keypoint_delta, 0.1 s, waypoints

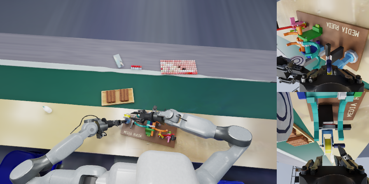R -41 1071 342, -83 51 21, -26 -1 -97, 34. L -84 1113 313, 72 62 31, -68 71 17, 14. Camera 1256, 1 90 45, 100 -1 0

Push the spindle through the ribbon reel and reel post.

R502501499501501504499500495 L500502502509492496491512500
